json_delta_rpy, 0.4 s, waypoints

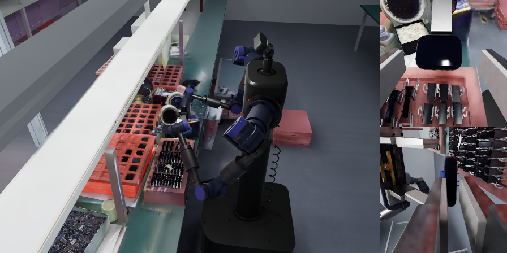R 395 -133 119, 0 97 -26, 0 -26 -97, 10. L 394 -76 132, 0 -85 -52, -100 0 0, 57. Camera 108 1551 1277, 12 -82 -56, -99 -14 0

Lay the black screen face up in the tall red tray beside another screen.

{"right": {"position": {"x": 0.1, "y": -0.1, "z": 0.1}, "rotation": {"roll": 0.1, "pitch": 0.1, "yaw": 0.0}, "grip": 0.00}, "left": {"position": {"x": 2.0, "y": -21.1, "z": -10.5}, "rotation": {"roll": 0.0, "pitch": -0.2, "yaw": -0.6}, "grip": 0.62}}
